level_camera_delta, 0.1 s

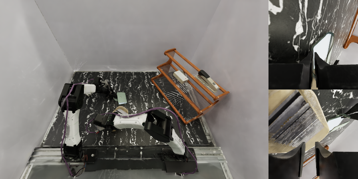R -113 750 348, -11 80 59, -43 -57 70, 21. L -148 799 559, 73 61 30, 60 -79 14, 0. Camera 812, 1 79 62, 100 -1 0

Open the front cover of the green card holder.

R500500500 L506504498501498500500
